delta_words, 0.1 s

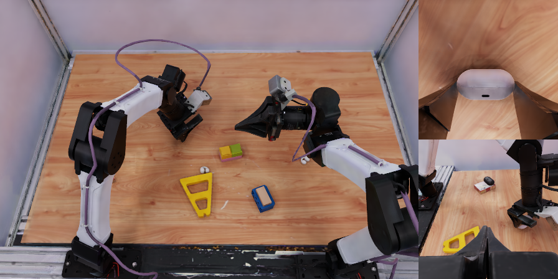R 56 700 446, -100 -2 2, 2 3 100, 0. L -124 923 576, 28 94 18, 55 -1 -83, 68. Camera 943, -2 86 50, 100 3 0

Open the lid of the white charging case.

L up 18 tipaway 0 close 41
